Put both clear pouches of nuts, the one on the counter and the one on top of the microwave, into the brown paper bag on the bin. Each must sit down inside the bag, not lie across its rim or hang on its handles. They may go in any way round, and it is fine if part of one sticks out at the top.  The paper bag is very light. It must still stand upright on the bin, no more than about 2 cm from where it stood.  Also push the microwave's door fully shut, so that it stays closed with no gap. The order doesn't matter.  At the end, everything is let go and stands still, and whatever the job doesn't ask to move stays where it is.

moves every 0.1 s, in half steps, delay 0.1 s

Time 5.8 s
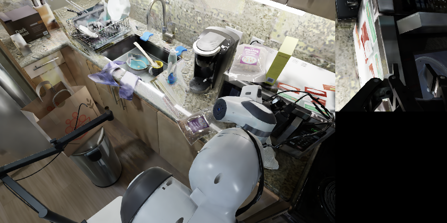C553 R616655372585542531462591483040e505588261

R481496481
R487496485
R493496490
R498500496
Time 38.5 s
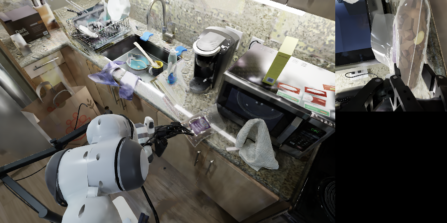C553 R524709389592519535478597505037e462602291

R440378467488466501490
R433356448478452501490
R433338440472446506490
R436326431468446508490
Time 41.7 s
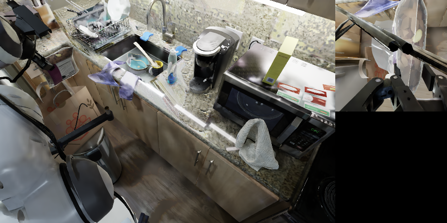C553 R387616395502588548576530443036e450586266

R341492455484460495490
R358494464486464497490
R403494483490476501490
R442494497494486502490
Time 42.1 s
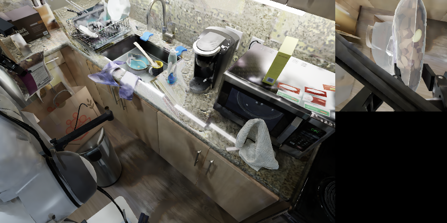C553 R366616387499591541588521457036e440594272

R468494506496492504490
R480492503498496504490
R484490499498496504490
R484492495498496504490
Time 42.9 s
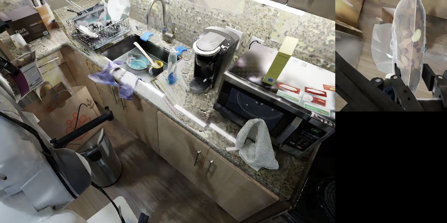C553 R360615387496592539590521461036e434600277

hold
hold
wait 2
R500530506502500492490
R501560514503500486490
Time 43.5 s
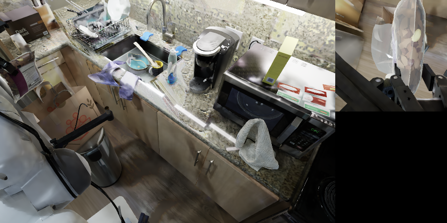C553 R360615387495592539590521461036e434601277

R499596522507498476490
R500618530510498469490
R496626534510498471490
R496624534509500473490
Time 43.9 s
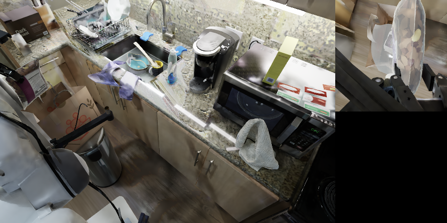C553 R358628388504592538592512463036e432603278

R494620534507502482490
R492616534505504486490
R488614535504506492490
R486614533504508494490
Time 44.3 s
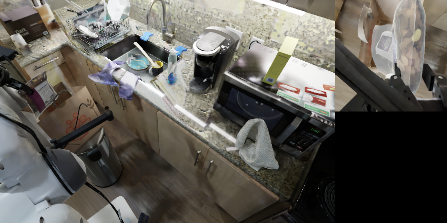C553 R356648392512592537593503464036e428609280

R484612535502508494490
R484610535502508496490
R486602537502506498490e480568529
R490598535502506500490
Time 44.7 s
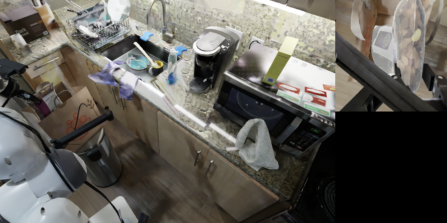C553 R353669394515593532592499461036e425618285

R494590534500506502490
R498584534498506506490
R502572534499506510490
R504562532497506512490
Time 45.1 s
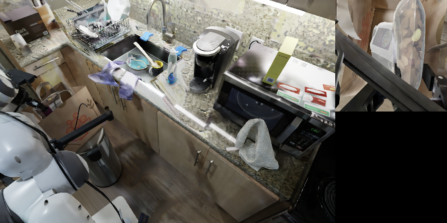C553 R353682397516594530592497460036e423625288

R503550526497504514490
R501542522497504514490
R497526514499502512490
R496514508498502508490
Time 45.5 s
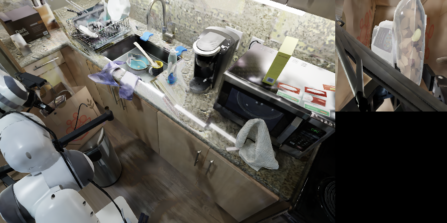C553 R354690400512595527591500459036e424629291

R496506502500500506514
R494500500500500504511
R496500502500500504511
R498500500500500504506
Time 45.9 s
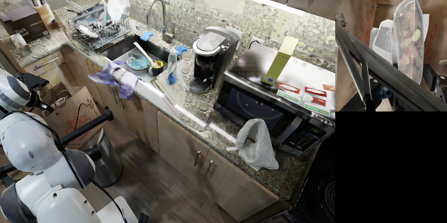C553 R354691401510596527591502458044e425629291

R500506498
R504510496
R506512494
R504510494
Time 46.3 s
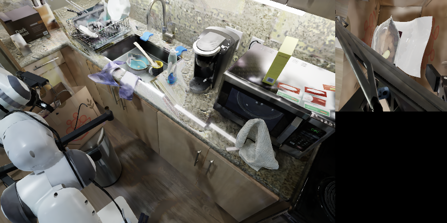C553 R353690402508596528591504459047e425629291

R504504492
R504500494
R504500494
R504500496
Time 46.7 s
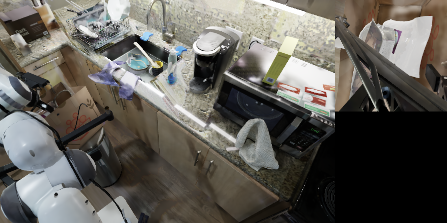C553 R353691401509596527591504459047e425628291

hold
hold
hold
hold
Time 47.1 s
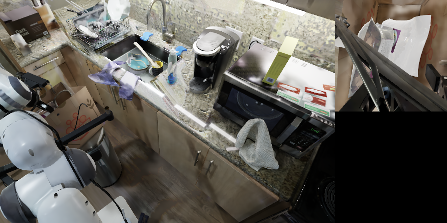C553 R353691401509596527591503459047e426627291

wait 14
R494480498
R490458495504500500500
R485434491e495486490
R481412487506500502500
R489386487506502504500e503464482
R501368486508502504500
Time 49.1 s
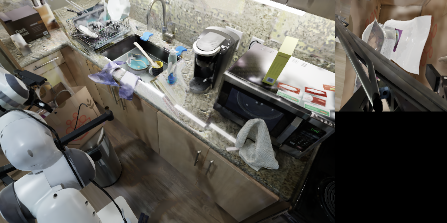C553 R352686400507596528591505458047e426626290

R515352483506504504500
R527344477506504504500
R540368466
R552394455
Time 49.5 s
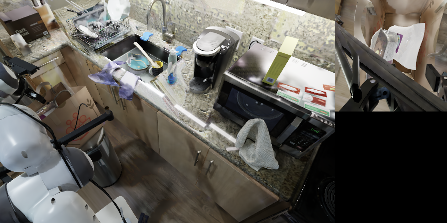C553 R353667400505595532590510457047e428618288

R544436458
R530464466
R515484475
R503492484
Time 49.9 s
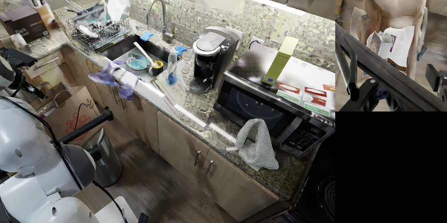C553 R359657396505595532590510457047e432609284

R499492488
R498486492
R498482496
R500484498
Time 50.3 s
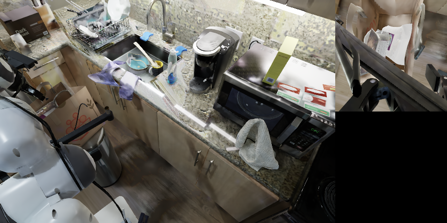C553 R359657395506595531590509457047e433607283

R500490500
hold
R498504502
R498504502
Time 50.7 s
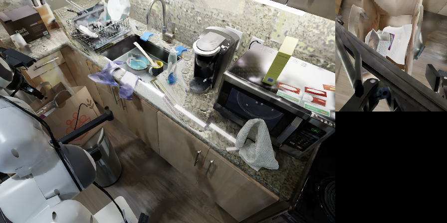C553 R360655394505595532590510457047e434606282

R498504502
hold
hold
hold
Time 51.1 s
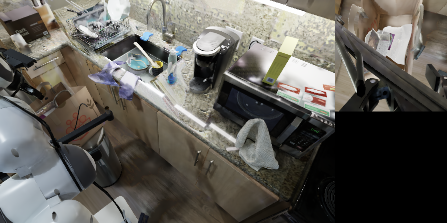C553 R359656394505595532590510457047e434606282

hold
hold
hold
hold
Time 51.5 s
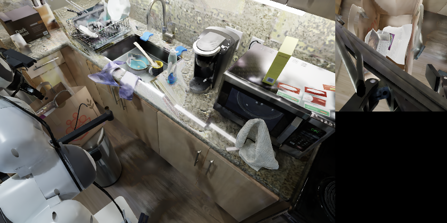C553 R359656394505595532590510457047e434606282

hold
hold
hold
hold
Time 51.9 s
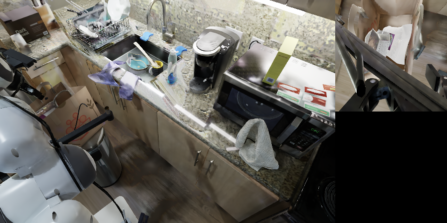C553 R359656394505595532590510457047e434606282

hold
hold
hold
